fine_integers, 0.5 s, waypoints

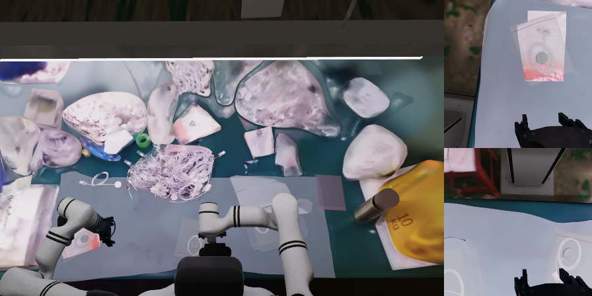R 254 -6 66, 3 0 -100, -6 100 0, 63. L 263 369 82, 0 -1 -100, 98 20 0, 63. Camera 24 -42 1283, 44 0 -90, -1 -100 0
25400,-636,6638,-874,31140,-58,6319,26296,36894,8228,19866,24275,-162,6286

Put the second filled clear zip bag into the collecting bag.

25901,3546,6575,-316,31292,-23,6370,26725,42330,8304,16066,26928,-129,6418
